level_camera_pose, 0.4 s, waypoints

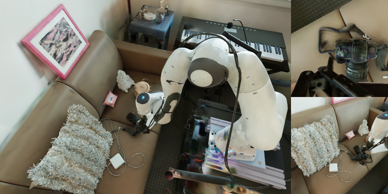R 2 1024 428, 5 100 5, -70 7 -71, 88. Camera 1199, 0 85 52, 100 0 0
R500756357505600505430507429088

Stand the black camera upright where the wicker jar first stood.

R519736350506600506431508428088
